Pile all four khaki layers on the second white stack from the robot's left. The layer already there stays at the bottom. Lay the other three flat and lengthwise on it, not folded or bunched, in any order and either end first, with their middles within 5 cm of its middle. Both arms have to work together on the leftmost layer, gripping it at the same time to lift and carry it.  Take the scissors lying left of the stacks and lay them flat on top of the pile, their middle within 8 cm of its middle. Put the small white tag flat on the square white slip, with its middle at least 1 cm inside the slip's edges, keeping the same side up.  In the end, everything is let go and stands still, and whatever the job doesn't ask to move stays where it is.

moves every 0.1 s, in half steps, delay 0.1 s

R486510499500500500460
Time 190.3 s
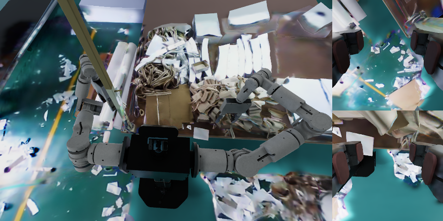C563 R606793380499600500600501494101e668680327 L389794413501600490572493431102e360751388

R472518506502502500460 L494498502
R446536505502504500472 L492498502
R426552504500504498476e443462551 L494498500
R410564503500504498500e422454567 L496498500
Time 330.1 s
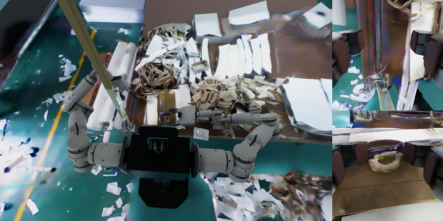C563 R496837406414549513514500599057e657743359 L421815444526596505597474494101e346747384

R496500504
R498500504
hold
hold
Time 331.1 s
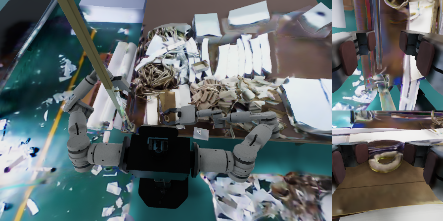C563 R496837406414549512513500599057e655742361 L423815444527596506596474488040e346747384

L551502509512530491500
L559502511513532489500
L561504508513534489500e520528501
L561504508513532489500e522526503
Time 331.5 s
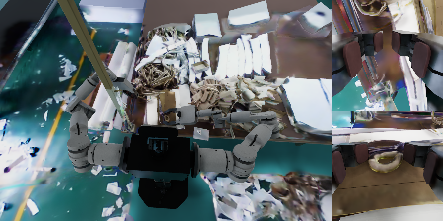C563 R496837406414549512513500599057e655742361 L435815446535593507587470462026e348751384

L567506510515530489500
L567508512515530489500
L575508514517532487500
L581510515519534487500
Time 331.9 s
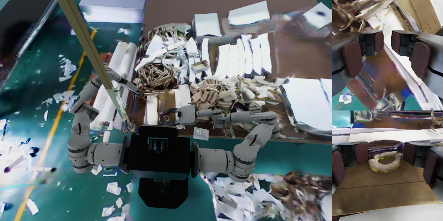C563 R496837406414549512513500599057e655742361 L450816449546589509572469438025e353756384

L585512513521534487500
L587512513521532485500
L585514507519530485500
L582516501519528487500
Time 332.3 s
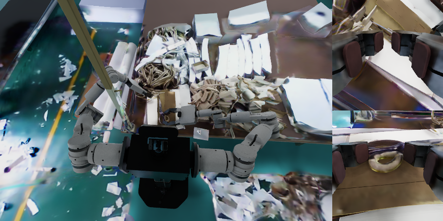C563 R496837406414549512513500599057e655742361 L469818452558581510550475417026e358762384

L582518497521526487500
L580522493519524485500
L578526491519524485500
L578526493519522487500
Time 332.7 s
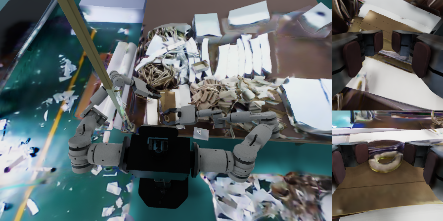C563 R496837406414549512513500599057e655742361 L486821452568572510529485406026e364770382

L568526492515516489500
L558528493513514489500
L546530491510512491500
L535530490506506494500
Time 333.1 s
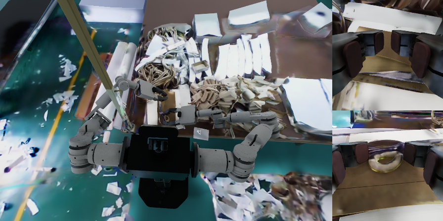C563 R496837406414549512513500599057e655742361 L500827452575565509516495401024e369777379

L531530490506504494500
L527530488506506494500
L519524489504504496500
L513516491
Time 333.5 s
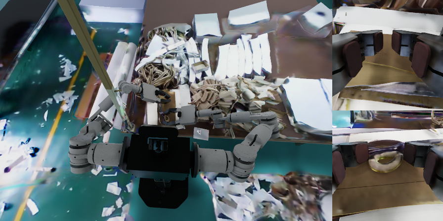C563 R496837406414549512513500599057e655742361 L506833450579561509512499401026e372782376

L506508496
hold
hold
hold
L500502500
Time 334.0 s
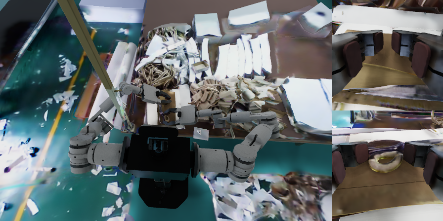C563 R496837406414549512513500599057e655742361 L507835449579561509512499401025e372783375

L500504500
L500504500
L500504500
L500506500
L500504500
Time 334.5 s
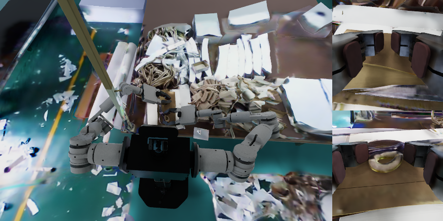C563 R496837406414549512513500599057e655742361 L507835449579561509512499401025e372784375

L500504500
L500504500
L500504498
L500504500
